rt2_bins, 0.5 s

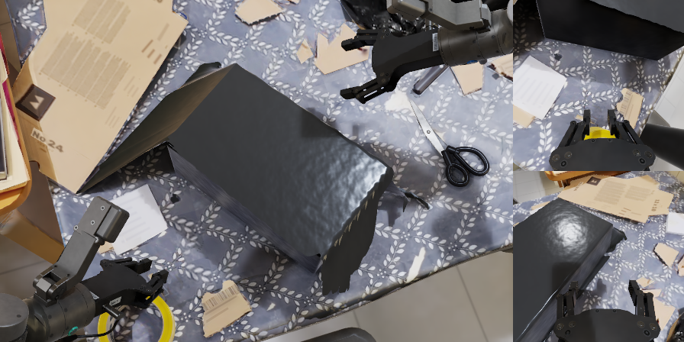R 535 -217 157, 29 77 -57, 93 -36 -1, 72. L 349 136 89, 24 -60 -77, -75 -62 25, 25. Camera 165 40 959, 31 -10 -95, -30 -95 0

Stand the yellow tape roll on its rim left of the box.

0 128 128 128 127 128 128 0 120 162 122 162 119 66 126
